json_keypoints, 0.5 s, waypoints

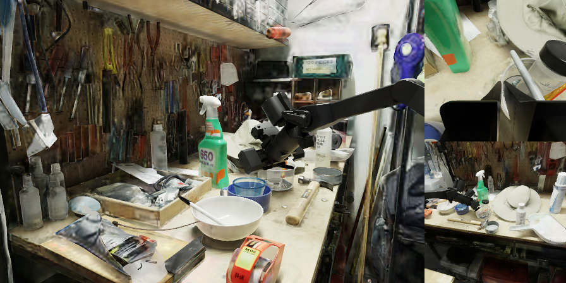R 567 -289 66, 60 -49 -64, -57 -82 9, 2. Camera 323 474 290, 45 -87 -19, -89 -46 -1
{"arm": {"points": [495.0, -231.1, 142.3, 572.8, -280.4, 64.6, 560.3, -298.4, 66.6]}}

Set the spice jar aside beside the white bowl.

{"arm": {"points": [454.2, -259.6, 142.0, 544.5, -269.8, 63.1, 541.9, -289.5, 65.1]}}
